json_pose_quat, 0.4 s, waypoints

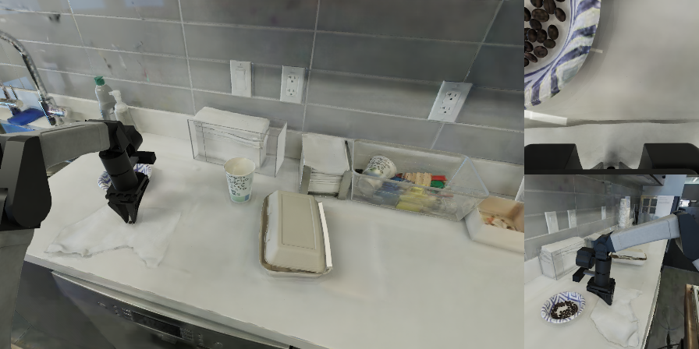R 418 111 15, 7 2 -100, 25 -97 0, 17. Camera 53 -374 564, 75 24 -62, 32 -95 2
{"arm": {"position": [0.418, 0.111, 0.015], "rotation": [0.005, -0.991, -0.125, -0.036], "gripper": 0.017}}

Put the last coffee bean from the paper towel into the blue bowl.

{"arm": {"position": [0.419, 0.111, 0.016], "rotation": [0.006, -0.991, -0.124, -0.041], "gripper": 0.013}}
